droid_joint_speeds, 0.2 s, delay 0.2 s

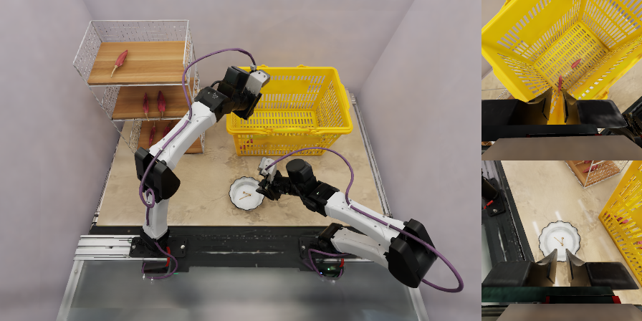R joints 42 58 29 -3 -23 -13, 188 -57 122, 32 81 -49, 92 -38 -2, 21. L joints -37 115 122 -47 1 5, 428 -17 261, 59 -48 -64, -66 -75 -5, 22. Camera -162 17 957, 48 -1 -88, 0 -100 1

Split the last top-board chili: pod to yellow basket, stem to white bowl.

[0.00, 0.00, 0.00, 0.00, -0.01, -0.01, 0.75, 0.07, -0.45, -0.32, -0.04, -0.06, 0.01, 0.75]
